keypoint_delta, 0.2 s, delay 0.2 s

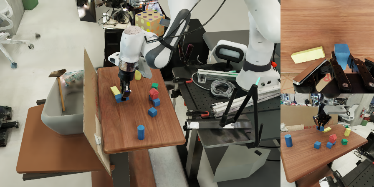R -84 861 1003, -15 99 -2, 19 1 -98, 29. Camera 913, 0 64 76, 100 0 0

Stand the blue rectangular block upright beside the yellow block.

R506470567549502485557501551
